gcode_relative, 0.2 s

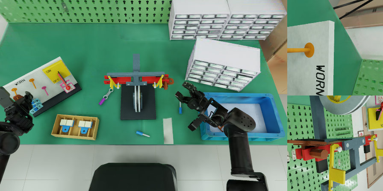R 533 -173 244, 59 79 12, 1 -16 99, 89. L 480 570 209, 69 52 -50, 60 -80 0, 70. Camera 138 -19 990, 43 1 -90, 2 -100 0

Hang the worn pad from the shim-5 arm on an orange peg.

T1 G91 G1 X0.0 Y0.0 Z0.0 A0.0 B0.0 C0.0 S89.7
T2 G91 G1 X3.9 Y3.7 Z-1.2 A0.0 B0.0 C0.0 S29.2
